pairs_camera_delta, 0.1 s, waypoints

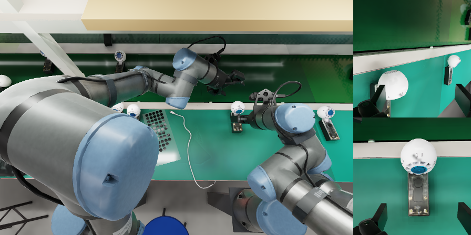R 299 9 701, 1 2 100, 100 1 -1, 87. L 255 -124 706, 77 21 60, 64 -35 -69, 87. Camera 764, 0 -40 -92

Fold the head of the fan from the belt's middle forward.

done
